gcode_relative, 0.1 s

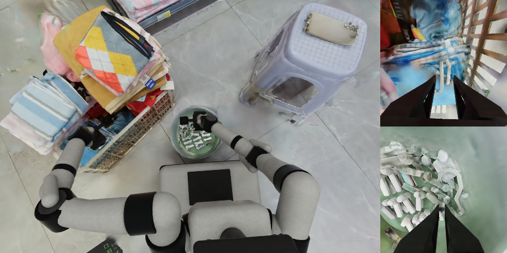R 414 27 44, 1 20 -98, 100 -3 1, 10. L 327 480 248, -4 -3 -100, -74 -67 5, 35. Camera 137 86 1249, 22 -2 -98, -8 -100 0

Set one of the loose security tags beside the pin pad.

T1 G91 G1 X0.2 Y-0.4 Z3.8 A-0.7 B-0.1 C0.1 S5.3
T2 G91 G1 X0.1 Y0.0 Z6.2 A0.0 B0.0 C0.0 S33.7
